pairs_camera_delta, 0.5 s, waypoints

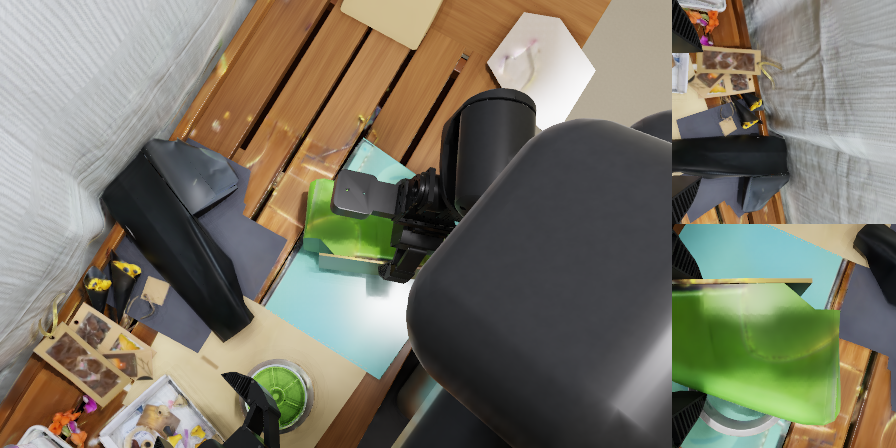R 74 22 1124, -25 23 94, 14 -95 27, 82. L -166 203 934, -56 -47 68, 72 -69 11, 94. Camera 1193, 0 -17 -99

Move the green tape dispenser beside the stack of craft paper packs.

R: position x=-15 y=-81 z=+10 rotation rx=+29.3 ry=-5.1 rz=-10.0 grip=-41
